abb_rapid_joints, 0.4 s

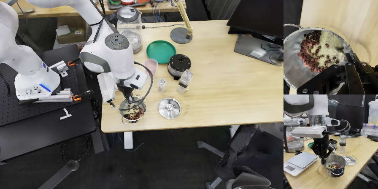R joints -11 13 -22 -145 3 160 -35, 384 -281 83, 0 -10 -100, 2 100 -10, 6. Camera 332 -597 760, 15 42 -89, 94 -34 0
MoveAbsJ [-11.5,12.8,-21.6,-144.9,3.2,159.9,-35.4], vmax, fine, tool0;
g_MoveTo 6.4;

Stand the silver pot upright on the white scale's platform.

MoveAbsJ [-11.1,12.4,-22.1,-144.8,2.6,159.3,-34.6], vmax, fine, tool0;
g_MoveTo 0.0;
